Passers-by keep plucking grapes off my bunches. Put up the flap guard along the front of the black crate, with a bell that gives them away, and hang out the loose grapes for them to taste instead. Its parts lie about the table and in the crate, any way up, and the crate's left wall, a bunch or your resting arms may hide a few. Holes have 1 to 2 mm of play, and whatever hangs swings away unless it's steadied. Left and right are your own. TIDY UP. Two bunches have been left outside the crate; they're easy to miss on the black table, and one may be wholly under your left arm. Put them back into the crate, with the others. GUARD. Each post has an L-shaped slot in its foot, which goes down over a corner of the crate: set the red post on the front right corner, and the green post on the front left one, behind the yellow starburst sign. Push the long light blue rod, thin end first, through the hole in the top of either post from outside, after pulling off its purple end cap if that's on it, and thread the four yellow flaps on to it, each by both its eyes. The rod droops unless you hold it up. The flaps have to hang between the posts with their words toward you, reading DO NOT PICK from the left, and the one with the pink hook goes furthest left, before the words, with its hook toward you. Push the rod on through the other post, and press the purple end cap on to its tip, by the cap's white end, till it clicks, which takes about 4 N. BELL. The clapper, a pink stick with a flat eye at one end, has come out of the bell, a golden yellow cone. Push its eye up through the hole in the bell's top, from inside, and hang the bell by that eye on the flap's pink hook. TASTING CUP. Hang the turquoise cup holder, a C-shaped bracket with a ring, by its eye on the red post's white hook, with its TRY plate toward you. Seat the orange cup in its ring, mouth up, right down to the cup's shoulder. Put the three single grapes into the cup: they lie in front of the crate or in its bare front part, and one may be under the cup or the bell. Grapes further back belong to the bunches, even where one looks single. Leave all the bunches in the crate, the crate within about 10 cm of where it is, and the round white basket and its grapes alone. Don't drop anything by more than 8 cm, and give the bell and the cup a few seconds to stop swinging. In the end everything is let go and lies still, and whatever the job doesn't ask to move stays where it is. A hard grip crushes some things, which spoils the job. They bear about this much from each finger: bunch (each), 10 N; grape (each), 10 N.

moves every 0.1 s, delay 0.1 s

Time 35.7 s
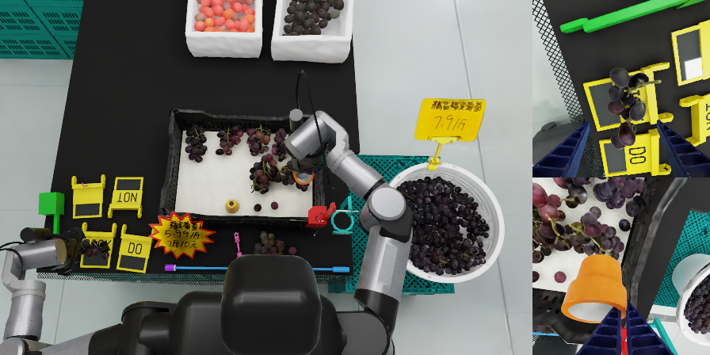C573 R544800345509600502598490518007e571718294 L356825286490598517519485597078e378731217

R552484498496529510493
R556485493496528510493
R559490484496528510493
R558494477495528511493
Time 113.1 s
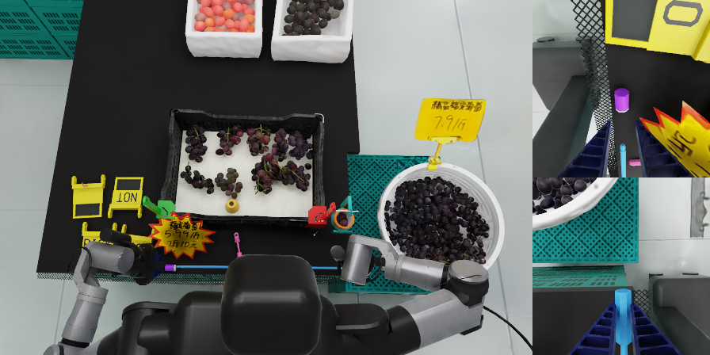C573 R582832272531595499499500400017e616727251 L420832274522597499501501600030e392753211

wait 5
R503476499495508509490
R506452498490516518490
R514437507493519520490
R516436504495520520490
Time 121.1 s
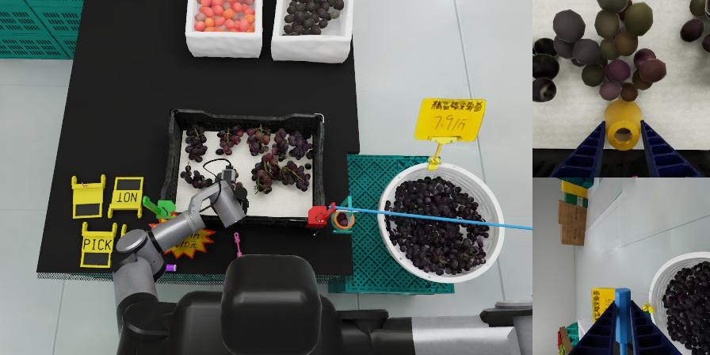C573 R698764293543549576498584446017e619687231 L476839328500596526600500500041e424759274

hold
hold
L500487500
L500473500
L500457504501501499490
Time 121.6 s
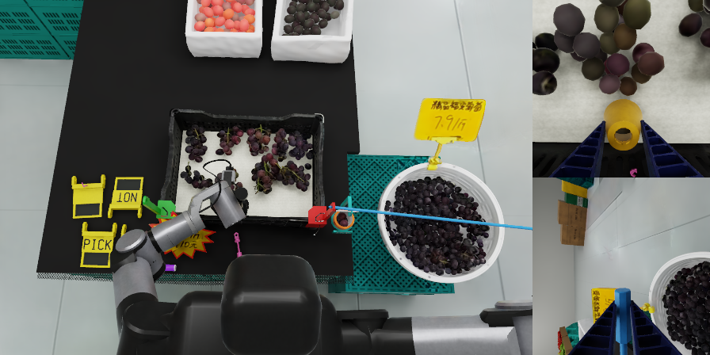C573 R698764293543549576498584446017e619687231 L476836326499597525600501500041e423758275

L501449504501502499490
L502457509501514498490
L503470512501525496490
L502479509501527496490
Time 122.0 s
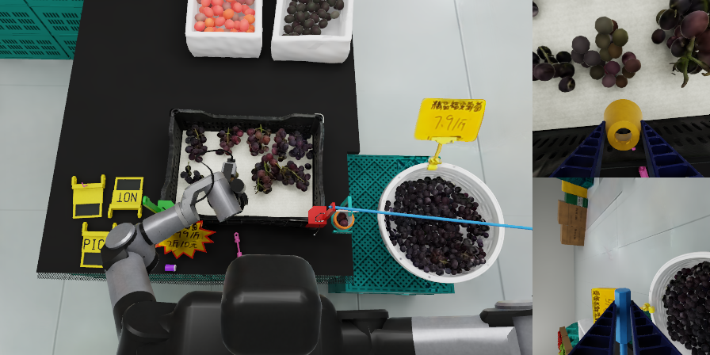C573 R698764293543549576498584446017e619687231 L476819328507597523598497480041e418752278

L505480506501527495490
L509480498502528496490
L510480493503528496490
L517481479502529497490
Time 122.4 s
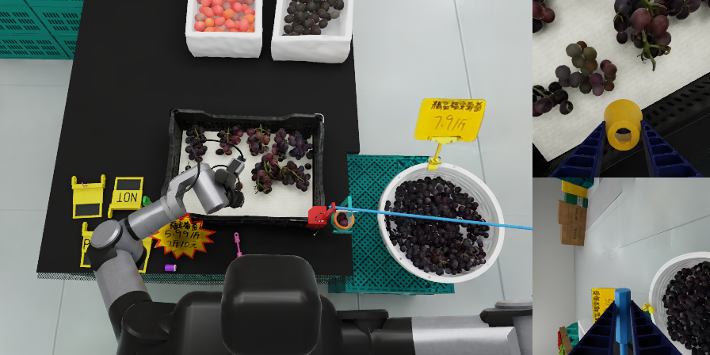C573 R698764293543549576498584446017e619687231 L479813327521596519584493446041e413747279

L519481472503528498490
L525487458503529498490
L527493450503529499490e503508496
L527505447503530500490e509514495
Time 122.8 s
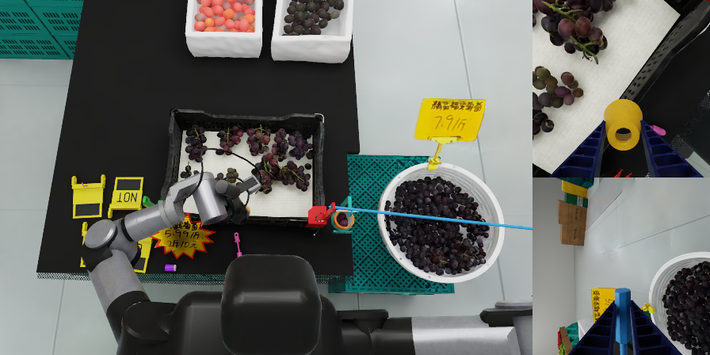C573 R698764293543549576498584446017e619687231 L488807313530595511554493416041e411746279

L527513450503530501490
L523522461503529502490
L522525471503529502490
L523532481503529502490
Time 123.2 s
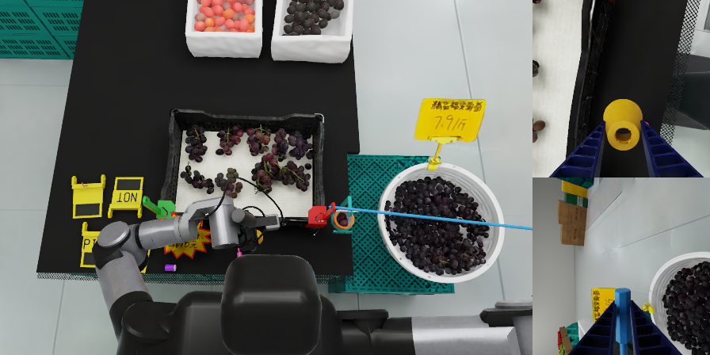C573 R698764293543549576498584446017e619687231 L498813294531595502513497401041e417751278

L527536484502529503490
L524540489501523503490
L521541494501518502490
L509540499500509502490
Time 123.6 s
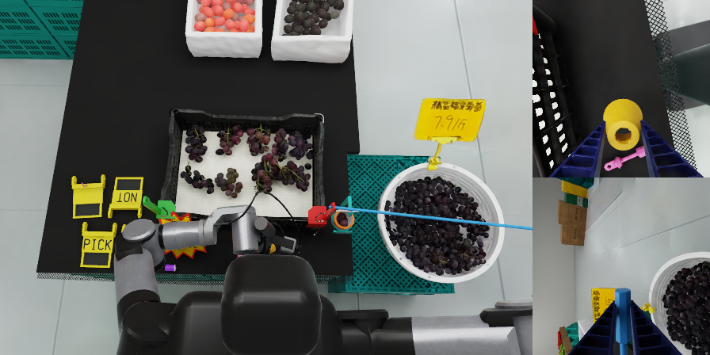C573 R698764293543549576498584446017e619687231 L509828287528596492475499403041e428755280

L502537501
L498528502e504513489
L499518500e503510491
L500508501
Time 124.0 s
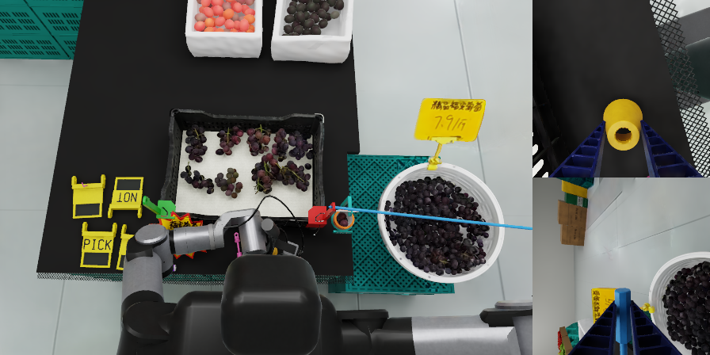C573 R698764293543549576498584446017e619687231 L510841287526596491470499405041e433759277

L499503502
L500500501
hold
L500500501501500500516
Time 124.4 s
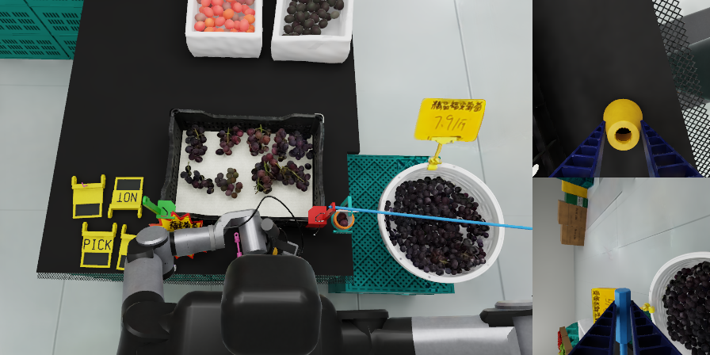C573 R698764293543549576498584446017e619687231 L510842287526596491470499405041e433760276

L500500501501500500516
L500500500500500500513
hold
hold
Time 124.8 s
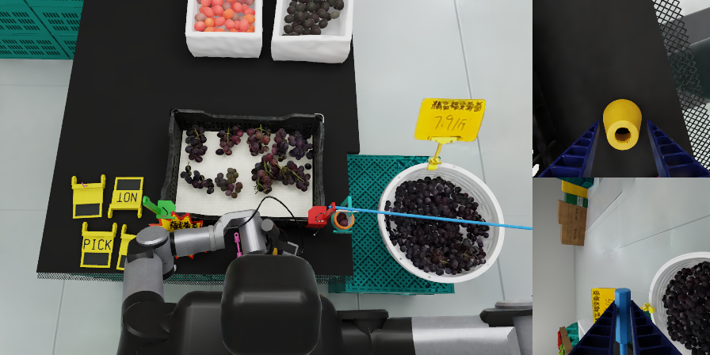C573 R698764293543549576498584446017e619687231 L510842287526596491470499405056e433760276

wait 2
L496487502
L493473503
L492466505
L493466504
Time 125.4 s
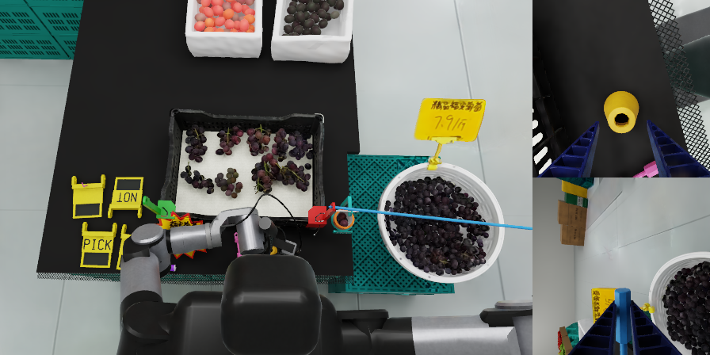C573 R698764293543549576498584446017e619687231 L508836287526596491470499404056e430758278

L495480503
L499493502
hold
hold
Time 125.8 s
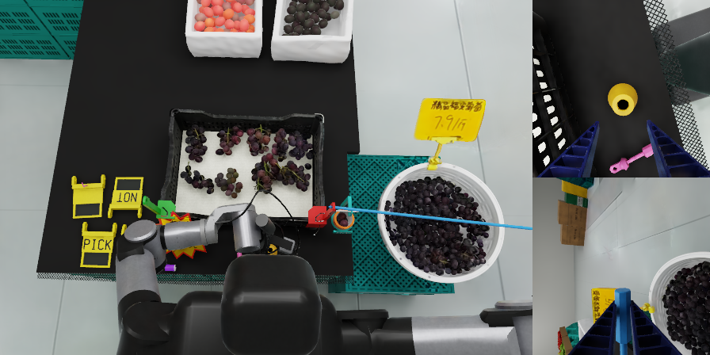C573 R698764293543549576498584446017e619687231 L507829288526596491470499405056e427755279

R492502505499499500490 L485498496497488501500
R483505510498499501490 L470497493493476502500
R478506514498498502490 L463498490492472502500
R478506514499498502490 L465497489492472501500
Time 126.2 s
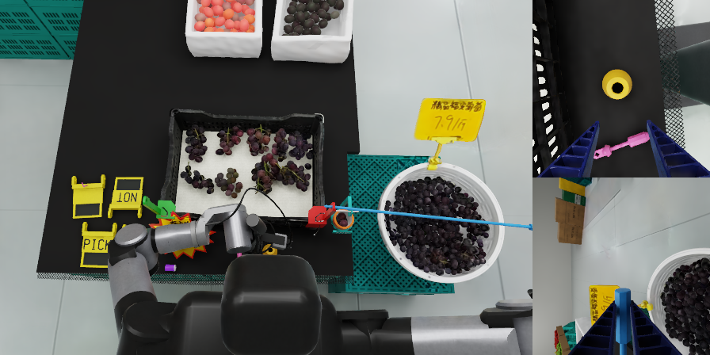C573 R694765295542551575498583444017e618685231 L499829287526596491493493400056e421755276

R478506514499497502490 L463498489492473501500
R478507513500498502490 L462499489492473501500
R478506512500498502490 L461501488492472501500
R477506511500498502490 L462501487492472500500e468499464
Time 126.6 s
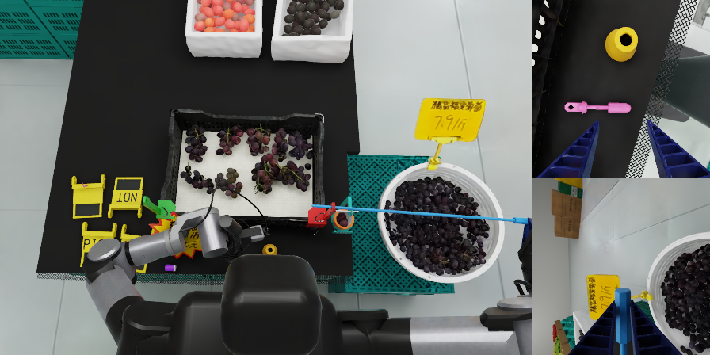C573 R685768300538553575498582443017e617682231 L483828283528596492533482407056e406755266

R478505511500498501490 L462502487492472501500e470497463
R477505510501498502490 L461503486491471501500
R476504509 L462504487492472501489
R476504508500498501490 L461504488492472502489
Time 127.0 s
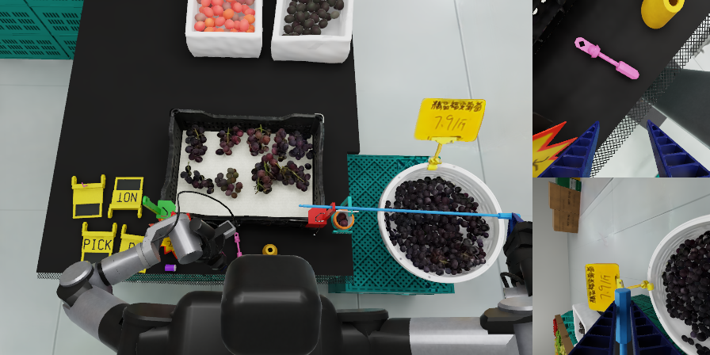C573 R676770304536554577499582443017e616680231 L467829278530595492568473432054e394752252

R473504507498498502490 L462503488493471502490
R472503506497499501490 L462503490493471502500
R468501504494500501490 L462503489493472503494
R464501502490500502490 L462503492494471504500
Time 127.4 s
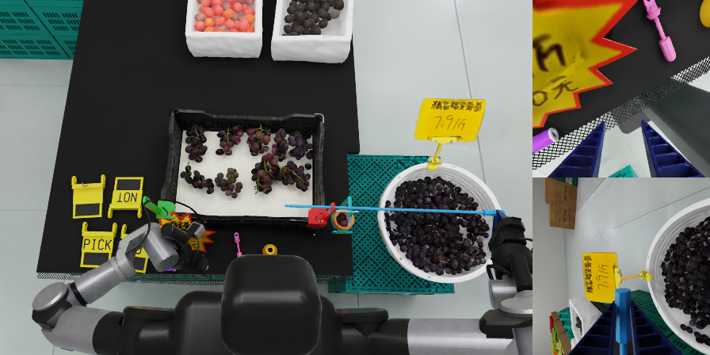C573 R666771306534557575499580440017e614675231 L451830274529595495590470469042e385745240

R463499503489499501490 L462501492495471504494e488483470
R463500504488499501490 L460500494495472504500e490482471
R462501503488500501490 L458499497496471504491
R463500502488500501490 L454499500497470505492
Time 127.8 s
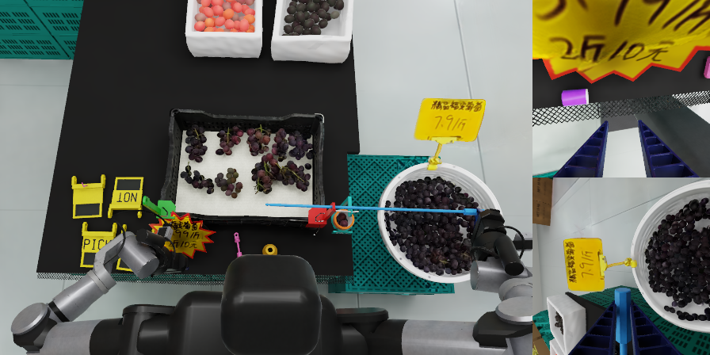C573 R652771307534569564498569427017e607666232 L436831272525597500596475511034e380738229

R462502500487499502490 L452499503498471504495
R463502501487499501490 L449499506498471504500
R464502501487499500490e466481535 L446500511498470504500
R464503500487499500490 L445500515498470504500
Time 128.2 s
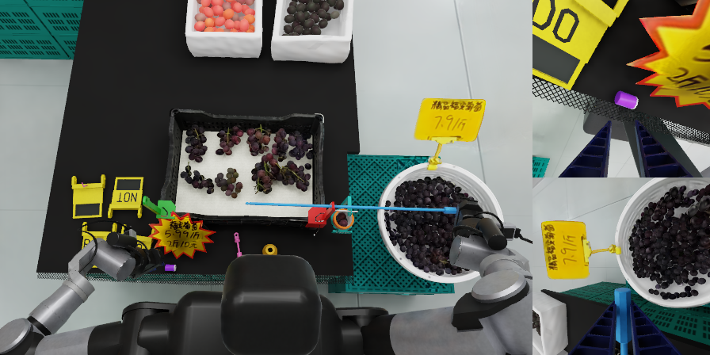C573 R638770308533579551497555416017e596657242 L416830274519598506584481551029e377729222

R465503500487500501490 L443501520498470504500
R465503500487500501490 L443502524498471503500e502509501
R465501501488499500490 L444502527498471503500e504515507
R465501500487499500490 L446502530498470503500
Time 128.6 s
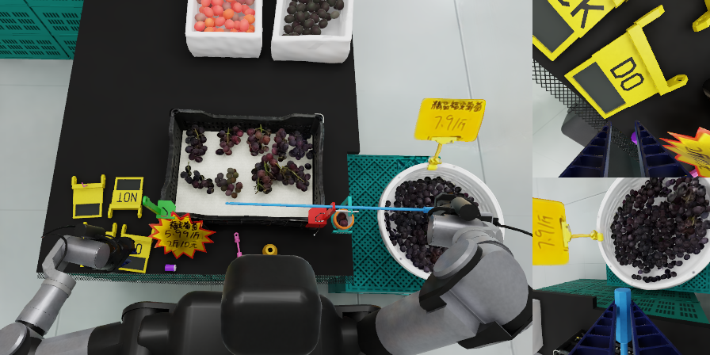C573 R624771308532588536497539408017e583652253 L394831283511599509556487582029e377729222

R465502500487499501490 L447501531498471503500
R466501502488499500490 L449501530498471503500
R480500503493500500490 L453501527498474503500
R494500502 L458500525499477503500
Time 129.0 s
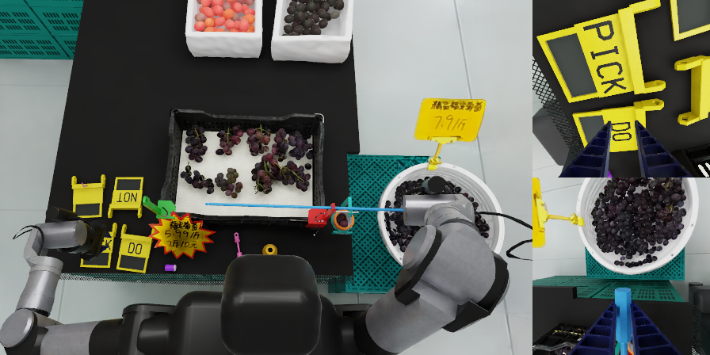C573 R611771308532593520497522403017e573650259 L372831295502600508518491598029e378734230

L476500515500487501500
L494500505500496500500
L502501499
hold
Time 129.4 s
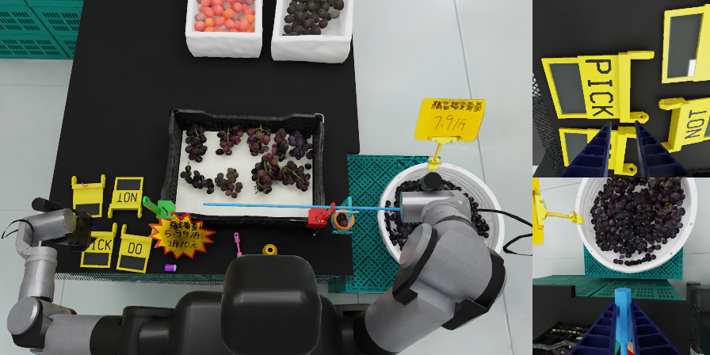C573 R610771308532593519497521402017e572650260 L364831300499600508502492600029e380737237

hold
hold
L502512502
L502520504
L502518503
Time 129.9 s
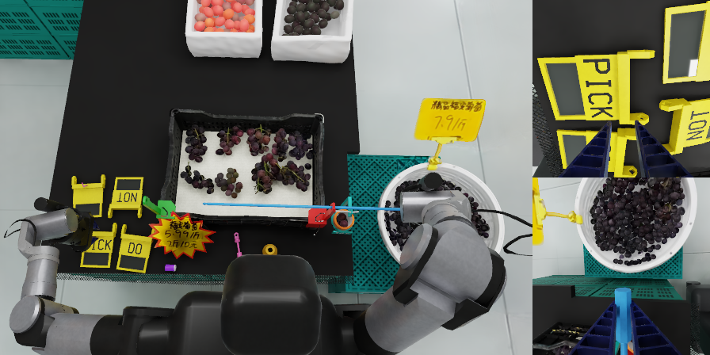C573 R610771308532593519497521402017e572650260 L364834300499600508502492600029e380738238

L500514503
L500513503
L500512502
L499507502
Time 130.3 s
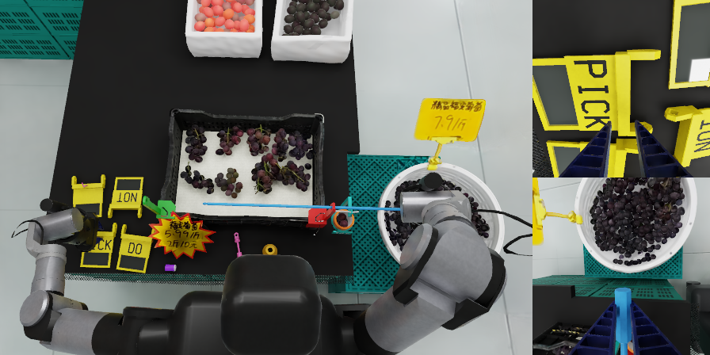C573 R610771308532593519497521402017e572650260 L365840301500600508502492600029e383742240

L500506501
L499506501
L500506500
L499506501
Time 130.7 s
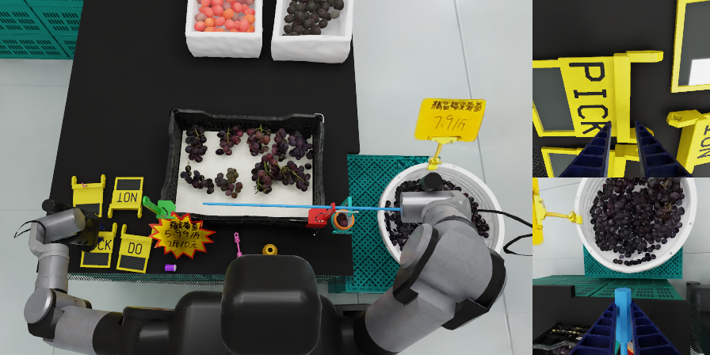C573 R610771308532593519497521402017e572650260 L365842302500600508502492600029e384744242

L500506501
L499504501
L499503500
L499502501501500500478
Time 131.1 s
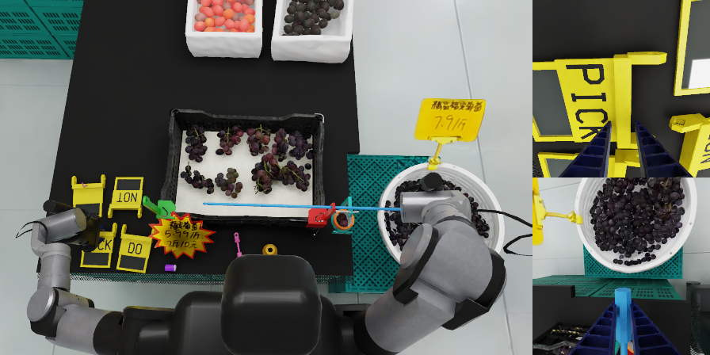C573 R610771308532593519497521402017e572650260 L365844302500600508502492600029e385745243

L500501500501500500478
L500501500500500500488
L500501498499500500491
L500501499500500500491
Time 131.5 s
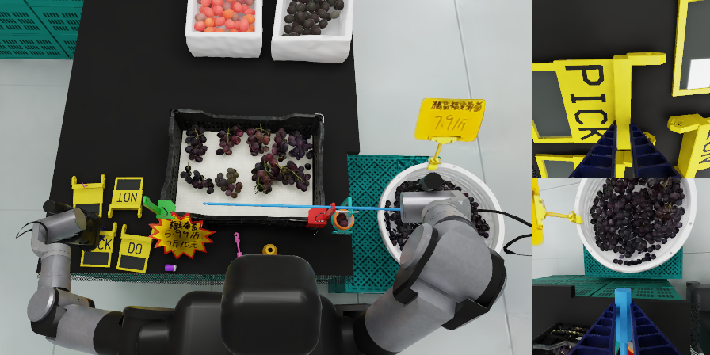C573 R610771308532593519497521402017e572650260 L365844302500600508503492600015e385745243

L500501499500500500491
hold
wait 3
L500487497
L500474494
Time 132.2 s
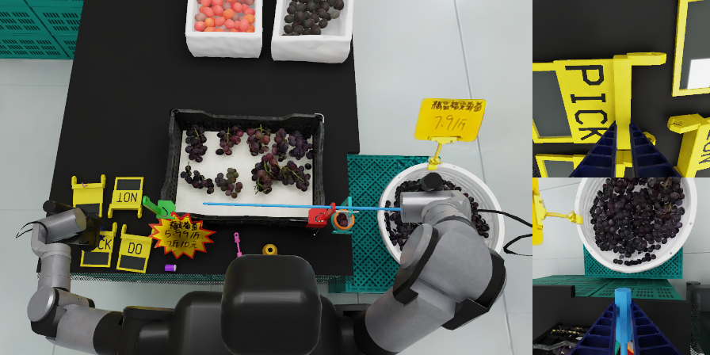C573 R610771308532593519497521402017e572650260 L365844302500600508502492600015e384744243

L503454497495504498490
L511444499490508495490
L519437503486512494490
L525438499481513494490
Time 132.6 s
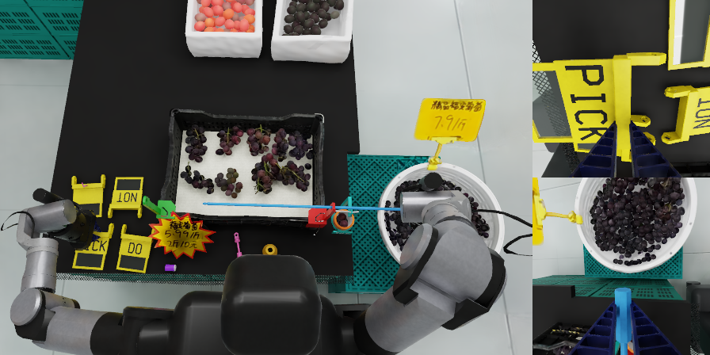C573 R610771308532593519497521402017e572650260 L368826299505600496509503600015e381735244

L531441494478512497490
L533443491477511500490
L534444489477510502490
L534443489477509503490
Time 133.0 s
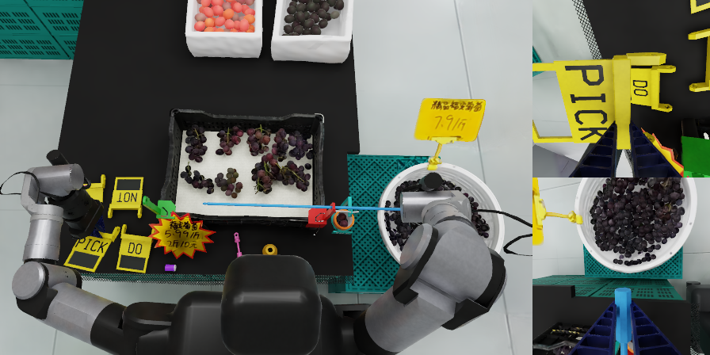C573 R610771308532593519497521402017e572650260 L382802294506593463526534590015e383727258

L529440485479508505490e514435537
L532435483480507506490e521431535
L542436482485506504490e517435521
L552438480491504502490e513443509
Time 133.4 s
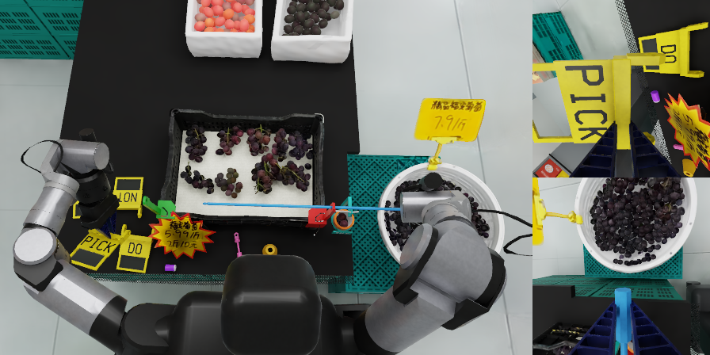C573 R610771308532593519497521402017e572650260 L395784290499582443533554577015e388709270

L560456482500502499490e502457493
L561478486508501497490
L563493493514497497490
L565498499519495497490
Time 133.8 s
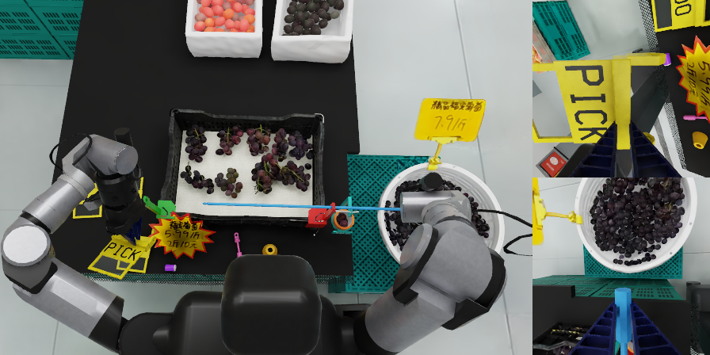C573 R610771308532593519497521402017e572650260 L423770284501585447532549581015e389693269

L557502512523492499490
L548503524525490502490
L532501536524488504490
L520499543523488505490
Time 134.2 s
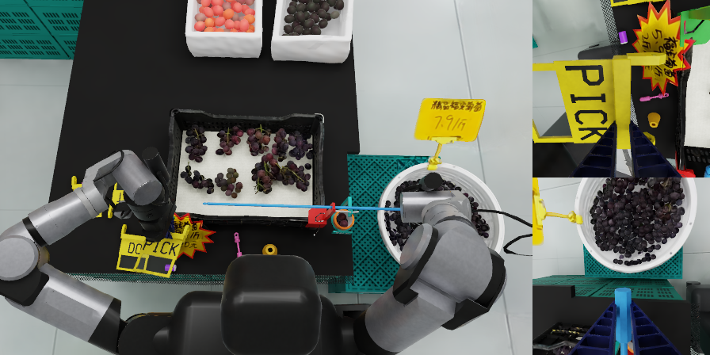C573 R610771308532593519497521402017e572650260 L443772293505598479516520597016e389689267

L509497539518489505490
L505496531513492504490
L502497517507496502490
L502499504
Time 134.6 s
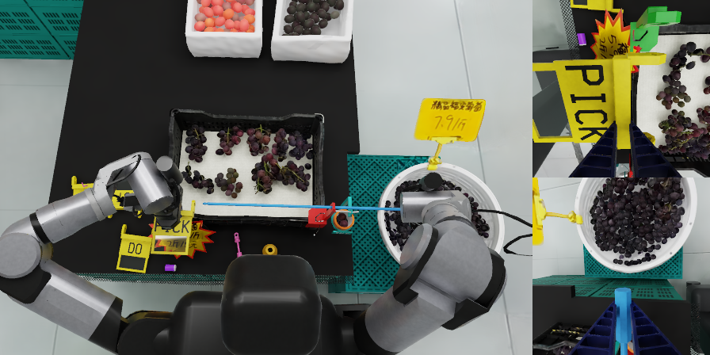C573 R610771308532593519497521402017e572650260 L445771306500600499503501600016e391688268

hold
hold
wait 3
L503502500
L507505499500501499490
